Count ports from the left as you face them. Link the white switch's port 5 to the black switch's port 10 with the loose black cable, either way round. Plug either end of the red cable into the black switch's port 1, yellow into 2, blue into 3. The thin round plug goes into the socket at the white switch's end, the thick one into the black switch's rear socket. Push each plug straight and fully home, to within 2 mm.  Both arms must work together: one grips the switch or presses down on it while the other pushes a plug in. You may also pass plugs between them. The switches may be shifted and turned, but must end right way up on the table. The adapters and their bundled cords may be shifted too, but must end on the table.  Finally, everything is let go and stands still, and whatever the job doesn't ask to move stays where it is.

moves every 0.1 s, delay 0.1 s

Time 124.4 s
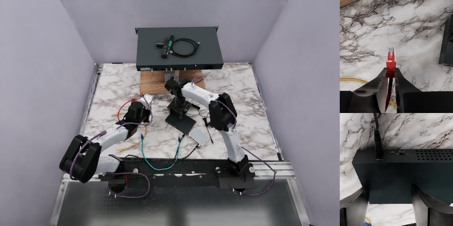C561 R510728372502600504582501442059 L470715370534550579592499461011

R500508498 L521497469500510500490
R500508498 L525499461500511500490
R500508498 L520497470500508500490
R501508498 L516499475501505499490
R500508498 L516504475501503499490
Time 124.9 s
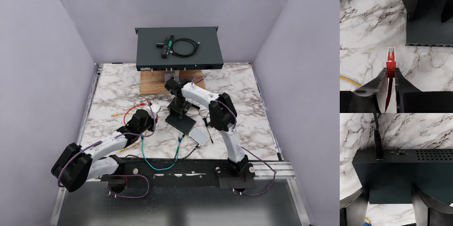C561 R510728372502600504582501442059 L480715358547551572584499445011

R501508498 L513506477
R501508498 L513508484501501497490
R500508498 L508508498502497496490
R500508498 L505505504503496495490
R501508498 L506508507503496495490
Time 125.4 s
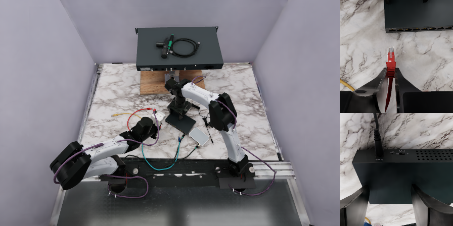C561 R510728372502600504582501442059 L484722350550554568580501440011

R501508498 L508504510503496494490
R500508498 L508500511504496494490
R500508498 L509498512504497494490
R501508498 L509495512504497494490
R501508498 L509494513504497494490
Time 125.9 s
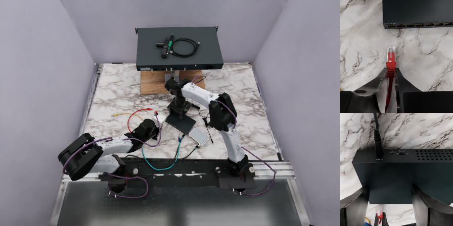C561 R510728372502600504582501442059 L485728351549555568580501440011

R500508498 L508493511503497495490
R500508498 L508492511503497494490
R500508498 L509492512503498494490
R501508498 L509493513503498495490
R501508498 L509492513503498495490
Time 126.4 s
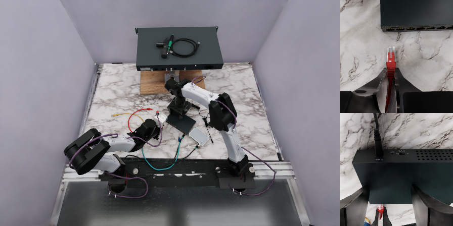C561 R510728372502600504582501442059 L487731352549554568580501440011

R500508498 L509489511504498494490
R500508498 L509486511504498494490
R501508498 L508486510504498494490
R500508498 L507486509503498495490
R500508498 L507487508503498495490
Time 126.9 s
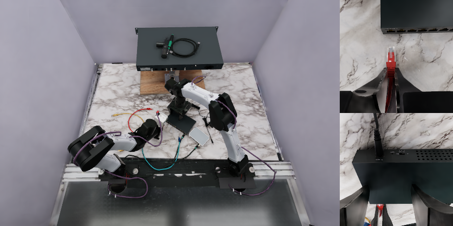C561 R510728372502600504582501442059 L487731353549554568581501441011

R500508498 L507487508503498495490
R500508498 L506487508502498495490
R501508498 L505489507502498496490
R500508498 L504492505502498497490
R500508498 L501495502
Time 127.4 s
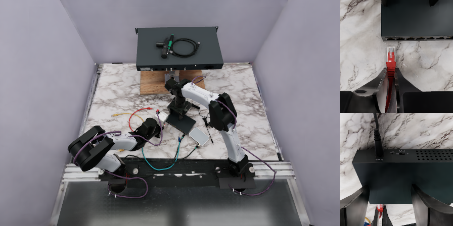C561 R510728372502600504582501442059 L489729355551551570581499442011

R501508498 L500498501
R500508498
R500508498
R500508498
R500508498
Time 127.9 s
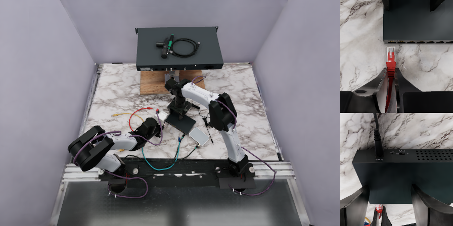C561 R510728372502600504582501442059 L489728355550550571582499443011

R503512497499500497500
R505516496498500496500 L501500501
R507521495497500495500 L501501501
R509525494496500493500 L502501502
R509524494496500493500 L502502502
R511528493495500492500 L502503501
R512530492495500491500 L502504501
R513533491494500491500 L501505501
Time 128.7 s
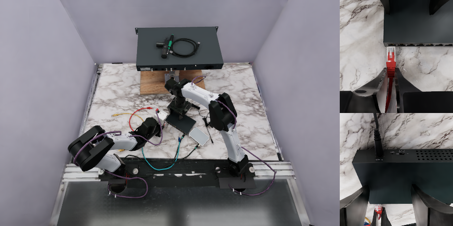C561 R510728372502600504582501442059 L489728356550548572582499443011

R515535491494500490500 L501505502
R516538490493500489500 L501505501
R517540489493500488500 L501505501
R518541489493500488500 L501504500
R518541489493500488500 L501504501
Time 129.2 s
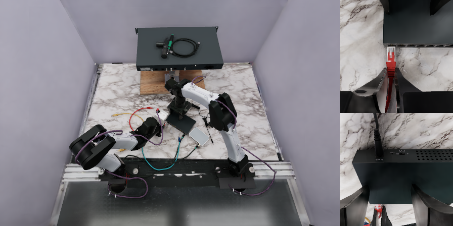C561 R510728372502600504582501442059 L490728356550549571582499443011

R518541489493500488500 L501503500
R518541489493500488500 L501503500
R518541489493500488500 L501503499
R518541489493500488500 L501503500
R518541489493500488500 L500503500
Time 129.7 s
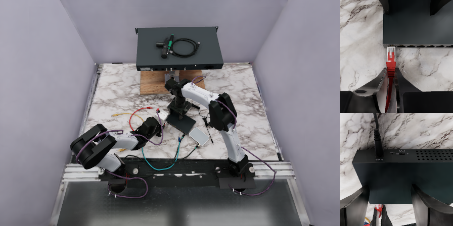C561 R510728372502600504582501442059 L490729357550549571582499443011

R518541489493500488500
R518541489493500488500
R518541489493500488500
R518541489493500488500
R518541489493500488500 L501500500
R518541489493500488500
R518541489493500488500 L502500501
R518541489493500488500 L502501501
R518541489493500488500 L502501502
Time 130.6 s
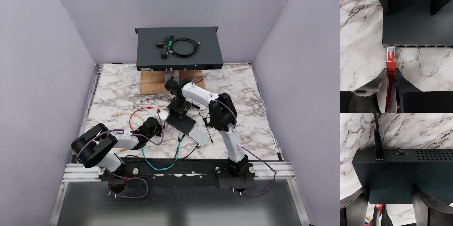C561 R510728372502600504582501442059 L490729357550549571582499443011

R518541489493500488500 L502500502
R518541489493500488500 L502499502
R518541489493500488500 L502499502
R518541489493500488500 L502499502
R518541489493500488500 L501498502
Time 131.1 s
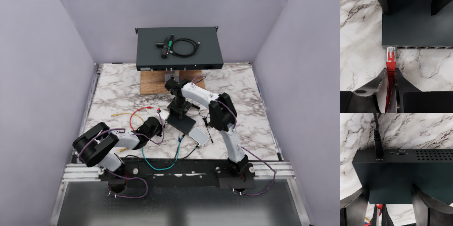C561 R510728372502600504582501442059 L491730357550550571582499443011

R518541489493500488500 L501498501
R518541489493500488500 L501498501
R518541489493500488500 L501498501
R518541489493500488500 L501498501
R518541489493500488500 L501498501
R518541489493500488500 L500498501
R518541489493500488500 L500498501
R518541489493500488500 L500498501
R518541489493500488500 L500498501
R518541489493500488500 L500498501
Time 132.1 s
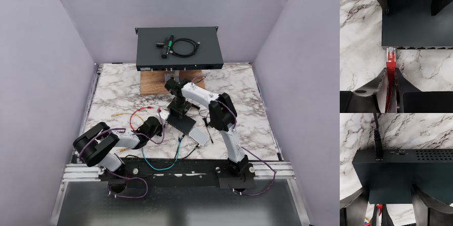C561 R510728372502600504582501442059 L491730357550550571582499443011

R518541489493500488500
R518541489493500488500
R518541489493500488500
R518541489493500488500 L501498501
R518541489493500488500
R518541489493500488500
R518541489493500488500
R518541489493500488500
R518541489493500488500
R518541489493500488500
R516541487492500489500 L502497502501499499490
R514541485491499489500 L504494504502499498490
R512541483491499490500 L506492506503499497490
R510541481490499490500 L508490508504500496490
R509541479489498491500 L509488510504500495490
R507541477488498492500 L511486512505500494490
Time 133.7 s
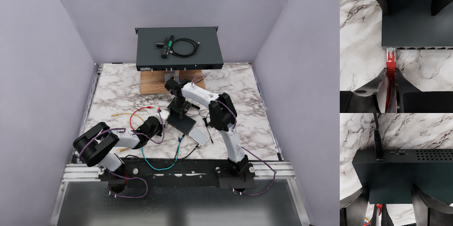C561 R510728372502600504582501442059 L491730358550550570582499443011

R505541475488498492500 L512484513506500494490
R504541474487498493500 L513482514507500493490
R503542473487498493500 L513481514507500493490
R502542471486497493500 L514480515508500492490
R500542470486497494500 L515478517509500492490
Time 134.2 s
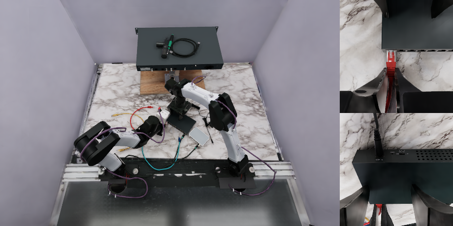C561 R510728372502600504582501442059 L491730358550551570582499442011

R500542469486497494500 L516477517509500491490
R501542470486497494500 L515477516509500492490
R501542471486497494500 L513477514508499492490
R501542471487497493500 L513477514508499492490
R501542471487497493500 L513477514508499492490
R501542471487497493500 L513478514508499492490
R501542471487497493500 L513478513508499492490
R501542471487497493500 L513478514508499492490
R501542471487497493500 L513478514508499492490
R501542471487497493500 L513477514508499492490
R501542471487497493500 L513477514508499492490
R504538477489498493500 L510483510506500494490
R506533483491499493500 L507489507504500496490
R508529489494499493500 L503495503502500498490
R509525494495500493500 L500500500500500500490
R509526493495500493500 L500500500500500500514
R509526493495500493500 L500500500500500500507
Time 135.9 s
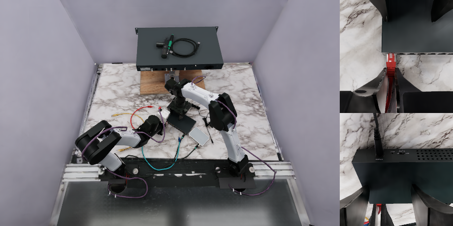C561 R510728371502600504582500442059 L492730359550550570582499442011

R509526493495500493500 L500500500500500500506
R509526493495500493500 L498503498
R509526493495500493500 L496507496
R509526493495500493500 L496507496498500502500
R509526493495500493500 L496507496
R509526493495500493500 L496507496
R509526493495500493500 L496507496
R509526493495500493500 L494497493498500502500
R509526493495500493500 L492488489498500502500
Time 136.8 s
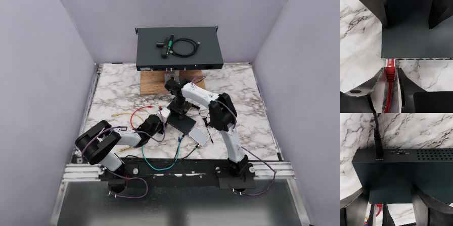C561 R510728371502600504582500442059 L493728360551548571582499442018

R509526493495500493500 L489474485
R509526493495500493500 L488465482
R509526493495500493500 L489476484497500503500
R509526493495500493500 L485492492494491504500
R509526493495500493500 L481504499493483504500
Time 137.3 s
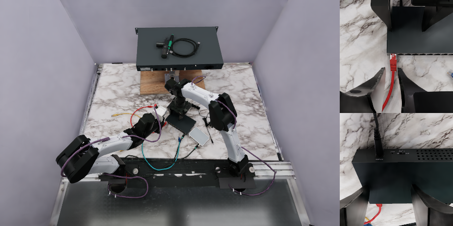C561 R510728371502600504582500442059 L489716356552545573582498443018

R509526493495500493500 L475509504492475502500
R509526493495500493500 L472504507494471500500
R509526493495500493500 L472498510496468498500
R509526493495500493500 L472493512497467497500
R509526493495500493500 L472492512498466496500
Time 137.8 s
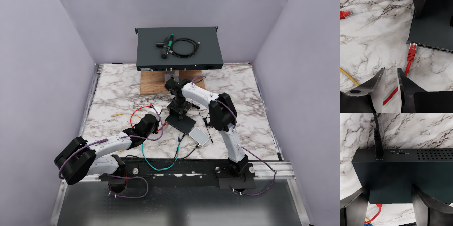C561 R510728371502600504582500442059 L480719357531553579594498465018

R509526493495500493500 L471493512498466496500
R509526493495500493500 L469495511498466497500
R509526493495500493500 L467498510498465498500
R509526493495500493500 L467500509497465499500
R509526493495500493500 L464501509497464499500
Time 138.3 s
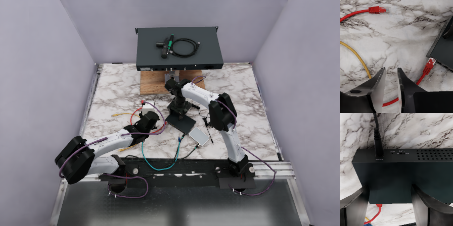C561 R510728371502600504582500442059 L472716360505554584600493498018

R509526493495500493500 L463501508497465500500
R509526493495500493500 L463500508497465500500
R509526493495500493500 L463500507497465501500
R509526493495500493500 L463500506497465501500
R509526493495500493500 L463500504498465501500
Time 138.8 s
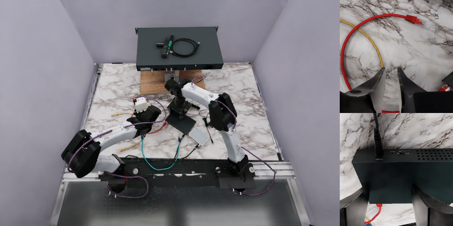C561 R510728371502600504582500442059 L463716364477559578593491535018

R509526493495500493500 L462500502498466502500
R509526493495500493500 L462500501497466503500
R509526493495500493500 L461499501497466503500
R509526493495500493500 L461499501497466504500
R509526493495500493500 L461499499497467504500
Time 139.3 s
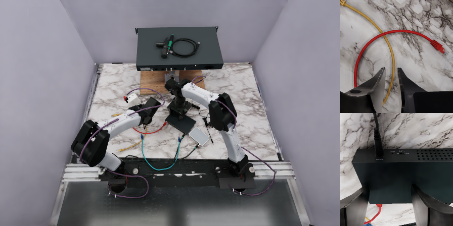C561 R510728371502600504582500442059 L453716367453564561574490567018

R509526493495500493500 L462499498497467505500
R509526493495500493500 L462498498496468505500
R509526493495500493500 L461498498496468505512
R509526493495500493500 L459500497495469505512
R509526493495500493500 L456505497494469505509
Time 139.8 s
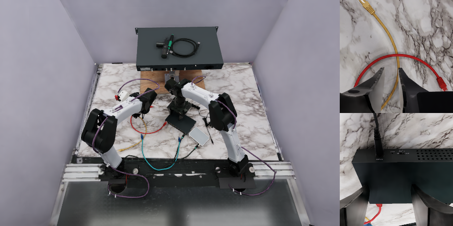C561 R510728371502600504582500442059 L443716372436567538543490590025

R509526493495500493500 L454510497493470505500
R509526493495500493500 L456512497493472504500
R509526493495500493500 L461512495493475503500
R509526493495500493500 L469510494494479502500
R509526493495500493500 L481506493494486502500
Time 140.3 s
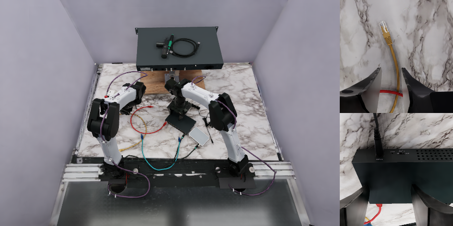C561 R510728371502600504582500442059 L427720375427568512509493599029

R509526493495500493500 L485505492494489502500
R509526493495500493500 L486505492494490502500
R509526493495500493500 L485505493493490503500
R509526493495500493500 L485505492493491503500
R509526493495500493500 L487505491493492503500
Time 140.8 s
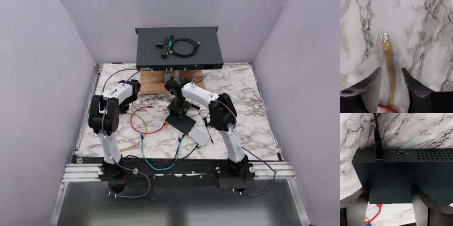C561 R510728371502600504582500442059 L421722377427569502496493600029

R509526493495500493500 L489504490493493502500
R509526493495500493500 L489503491493492502500
R509526493495500493500 L488503492493492502500
R509526493495500493500 L491503490493494503500
R509526493495500493500 L494502488493496503500
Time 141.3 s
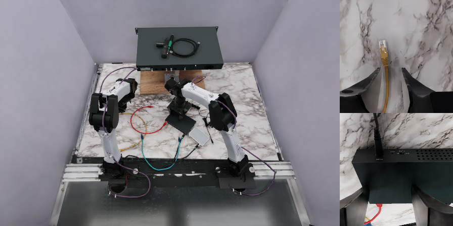C561 R510728371502600504582500442059 L418723378428569496488494599029

R509526493495500493500 L497501488493497503500
R509526493495500493500 L497501488493498503500
R509526493495500493500 L497501489493498503500
R509526493495500493500 L497501489493498503500
R509526493495500493500 L498501490494499503500
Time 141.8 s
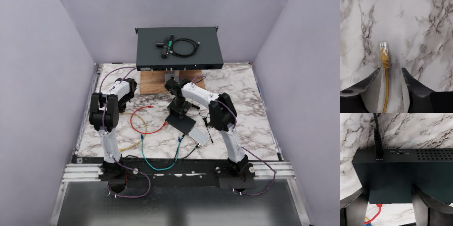C561 R510728371502600504582500442059 L417724377428569493486495599029

R509526493495500493500 L498499491495499503500
R509526493495500493500 L498497493497500502500
R509526493495500493500 L498497496
R509526493495500493500 L498498499
R509526493495500493500 L499498501
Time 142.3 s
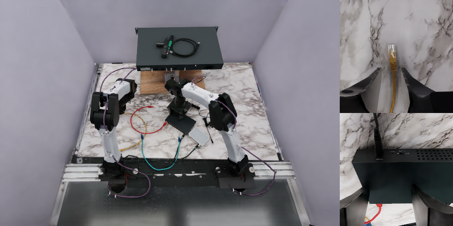C561 R510728371502600504582500442059 L417724374427568489484500599029

R509526493495500493500 L499498502
R509526493495500493500 L499499501
R509526493495500493500 L498499501
R509526493495500493500 L499499501
R509526493495500493500
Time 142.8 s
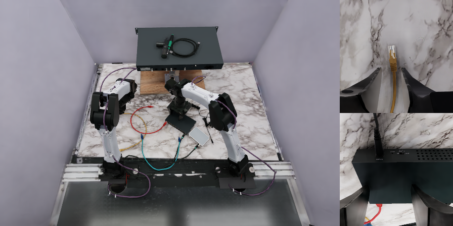C561 R510728371502600504582500442059 L417724374427567489485500599029

R509526493495500493500
R509526493495500493500
R509526493495500493500 L500506501500500500496
R509526493495500493500 L500511501
R509526493495500493500 L500516501
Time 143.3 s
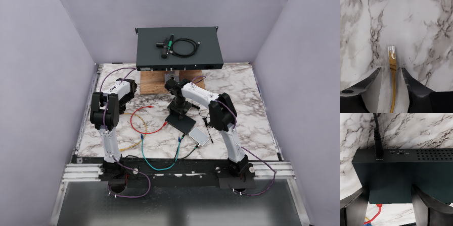C561 R510728371502600504582500442059 L417724375427567489485499599028

R509526493495500493500 L500519500
R509526493495500493500 L500521499
R509526493495500493500 L500516498
R509526493495500493500 L500515499
R509526493495500493500 L500514498
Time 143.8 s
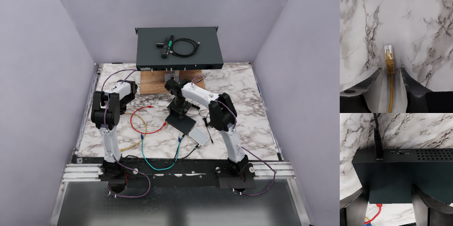C561 R510728371502600504582500442059 L417728376427567490485499599026

R509526493495500493500 L500516498
R509526493495500493500 L500518497
R509526493495500493500 L500515497
R509526493495500493500 L500511497
R509526493495500493500 L500508497
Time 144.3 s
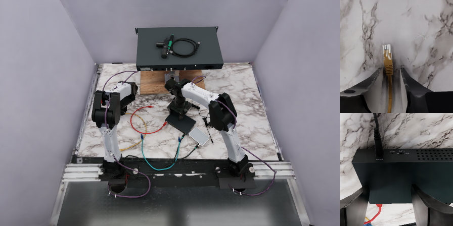C561 R510728371502600504582500442059 L417730376427567490485498599026

R509526493495500493500 L500507496
R509526493495500493500 L500507496
R509526493495500493500 L500507496
R509526493495500493500 L500507497
R509526493495500493500 L500505498
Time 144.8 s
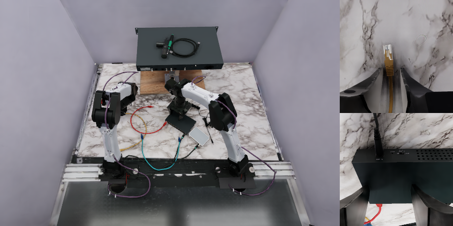C561 R510728371502600504582500442059 L417731375426567489485499599026

R509526493495500493500 L500503499
R509526493495500493500
R509526493495500493500
R509526493495500493500
R509526493495500493500 L500500500501501500474
R509526493495500493500 L500500500501501500474
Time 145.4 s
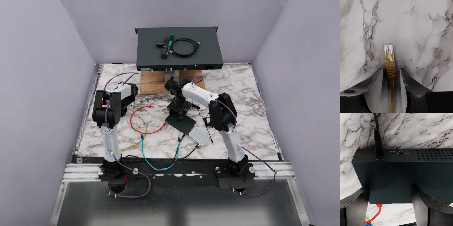C561 R510728371502600504582500442059 L416732375426567489485500599021

R509526493495500493500 L501500499500500499484
R509526493495500493500 L502500498500500498491
R509526493495500493500 L502500499500500498491
R509526493495500493500 L503500499500500498491
R509526493495500493500 L502491499
R509526493495500493500 L502483499
R509526493495500493500 L502474498499499498491
R509526493495500493500 L502466499
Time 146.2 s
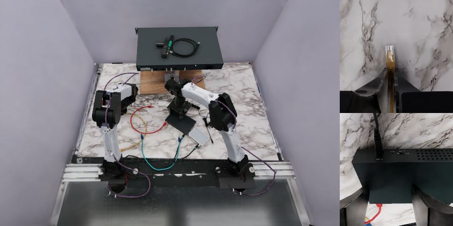C561 R510728371502600504582500442059 L416732375425566489485500599010

R509526493495500493500 L502467502485513496491
R509526493495500493500 L502472503472526494491
R509526493495500493500 L501480501459538493491
R509526493495500493500 L500487498450544492491
R509526493495500493500 L499493496445547492491
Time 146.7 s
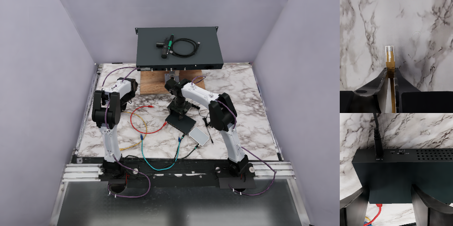C561 R510728371502600504582500442059 L417725376426567491507521597010

R509526493495500493500 L499497495442549492491
R509526493495500493500 L510494491459544492491
R509526493495500493500 L521489489477539491491
R509526493495500493500 L531486488492533489491
R509526493495500493500 L538481492503531487491
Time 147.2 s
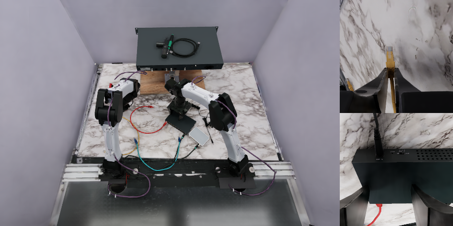C561 R510728371502600504582500442059 L418726371427568492551562559010

R509526493495500493500 L539478500511528486491
R509526493495500493500 L538482502512526485491
R509526493495500493500 L539487501511525485491
R509526493495500493500 L540489501510525485491
R509526493495500493500 L541489500511526485491
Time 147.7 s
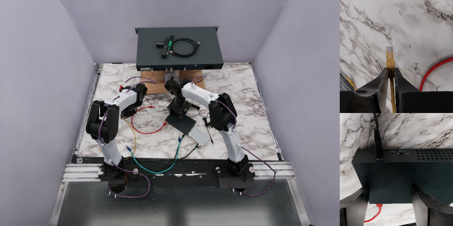C561 R510728371502600504582500442059 L431721365440577519576549541010

R509526493495500493500 L542487501511526485491
R509526493495500493500 L543486501512526485491
R509526493495500493500 L544485502512526485491
R509526493495500493500 L544486500511526485491
R509526493495500493500 L544486499511526485491
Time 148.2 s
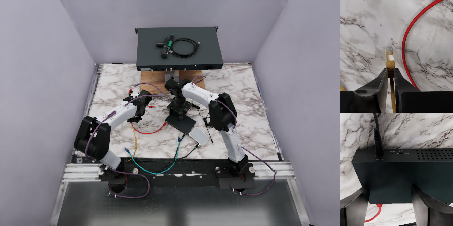C561 R510728371502600504582500442059 L444719360461582541592534519010

R509526493495500493500 L545485499511526485491
R509526493495500493500 L546485497511526484491
R509526493495500493500 L548485497511526484491
R509526493495500493500 L550486495511527484491
R509526493495500493500 L554488494510526485491
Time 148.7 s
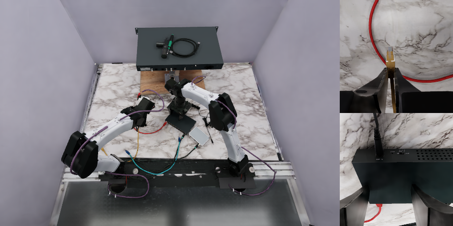C561 R510728371502600504582500442059 L457716355488581557598519494010

R509526493495500493500 L556491492510525485491
R509526493495500493500 L548491496509520487491
R509526493495500493500 L548492495509519487491
R509526493495500493500 L550491494509518486491
R509526493495500493500 L549490494509517487491
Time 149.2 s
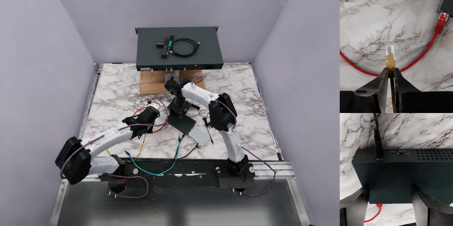C561 R510728371502600504582500442059 L471717350512578562595510470010

R509526493495500493500 L552492493509518486491
R509526493495500493500 L553493493510518485491
R509526493495500493500 L543492497508514487491
R509526493495500493500 L536499502507511489491
R509526493495500493500 L530505508506508490491
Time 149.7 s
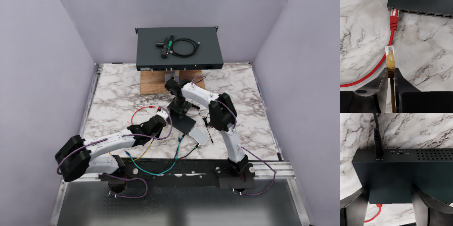C561 R510728371502600504582500442059 L484720344530572562588504453010

R509526493495500493500 L525505507505506492491
R509526493495500493500 L522506510504505493491
R509526493495500493500 L523500513505504491491
R509526493495500493500 L523498514506504491491
R509526493495500493500 L520498514505504492491
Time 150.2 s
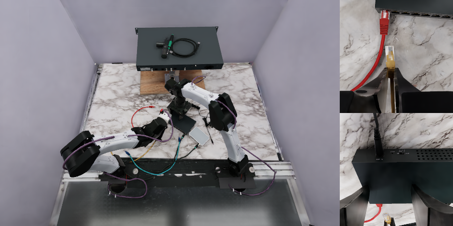C561 R510728371502600504582500442059 L487727345533572561587503450010

R509526493495500493500 L520495516505503492491
R509526493495500493500 L520493518505503492491
R509526493495500493500 L518491516505503493491
R509526493495500493500 L517490515505503493491
R509526493495500493500 L517490516505503493491
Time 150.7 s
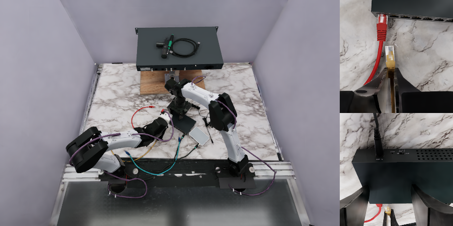C561 R510728371502600504582500442059 L488730347534571562586502450010

R509526493495500493500 L517492517504503493491
R509526493495500493500 L517493517504503494491
R509526493495500493500 L518490515504503493491
R509526493495500493500 L518487513505503493491
R509526493495500493500 L517487511504503493491
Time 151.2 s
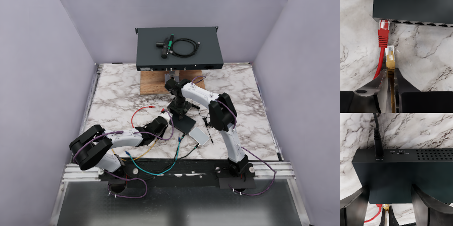C561 R510728371502600504582500442059 L489732349534571562586502450010

R509526493495500493500 L516487511504503494491
R509526493495500493500 L516487511504503494491
R509526493495500493500 L516486511504503494491
R509526493495500493500 L515487510504502494491
R509526493495500493500 L513487509504501495491
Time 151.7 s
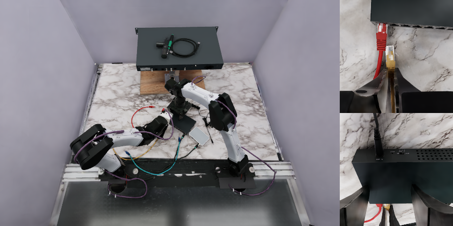C561 R510728371502600504582500442059 L490732350536570562586501449010

R509526493495500493500 L510489507503501496491
R509526493495500493500 L507491505503500497491
R509526493495500493500 L503496502
R509526493495500493500 L498501499
R509526493495500493500 L497503498
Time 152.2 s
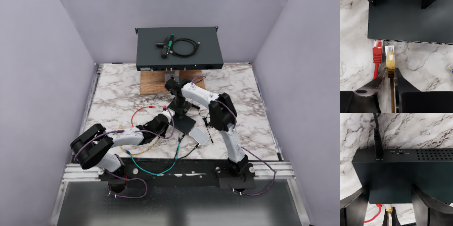C561 R510728371502600504582500442059 L494728352540566564585499448010

R509526493495500493500 L497503498
R509526493495500493500 L497503498
R509526493495500493500 L497503498
R509526493495500493500 L497502498
R509526493495500493500 L497502498
R509526493495500493500 L497502498
R509526493495500493500 L496502499
R509526493495500493500 L496502499
R509526493495500493500 L497502499
R509526493495500493500 L498501499
